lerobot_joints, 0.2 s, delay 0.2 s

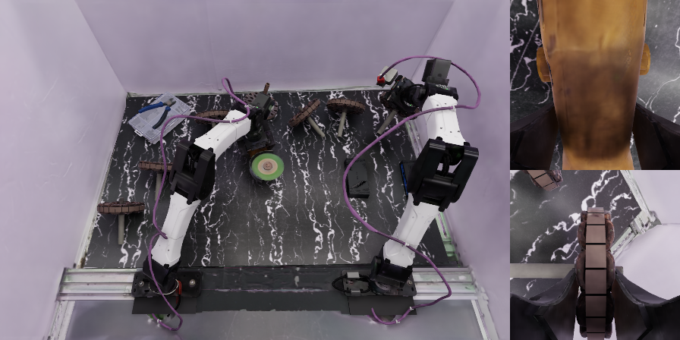R joints -17 118 106 -35 -24 -67, 538 -426 171, 71 21 -68, 65 -57 50, 29. L joints -31 139 123 -58 -10 -49, 442 37 34, 31 -1 -95, 31 -95 11, 65. Camera -175 19 951, 51 3 -86, 0 -100 -3
{"right_j1.pos": -16.9, "right_j2.pos": 118.2, "right_j3.pos": 106.1, "right_j4.pos": -35.4, "right_j5.pos": -24.3, "right_j6.pos": -66.6, "right_grip.pos": 34, "left_j1.pos": -31.1, "left_j2.pos": 139.4, "left_j3.pos": 122.7, "left_j4.pos": -57.6, "left_j5.pos": -9.8, "left_j6.pos": -48.8, "left_grip.pos": 75}

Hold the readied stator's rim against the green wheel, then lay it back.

{"right_j1.pos": -16.6, "right_j2.pos": 137.0, "right_j3.pos": 131.1, "right_j4.pos": -30.3, "right_j5.pos": -7.8, "right_j6.pos": -57.7, "right_grip.pos": 0, "left_j1.pos": -31.0, "left_j2.pos": 139.9, "left_j3.pos": 122.7, "left_j4.pos": -56.9, "left_j5.pos": -9.4, "left_j6.pos": -49.3, "left_grip.pos": 27}
